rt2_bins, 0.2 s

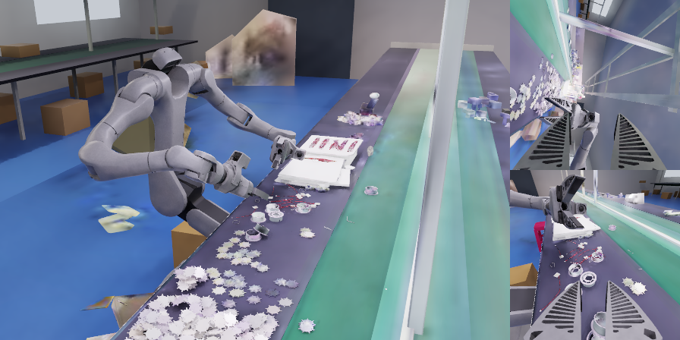R 436 -180 148, 26 79 -55, 94 -33 -3, 44. L 452 -41 249, 19 -96 19, 17 22 96, 79. Camera 967 -1663 813, -33 88 -34, 94 35 0

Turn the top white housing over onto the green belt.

0 131 128 122 116 136 126 120 128 128 128 128 128 128 88
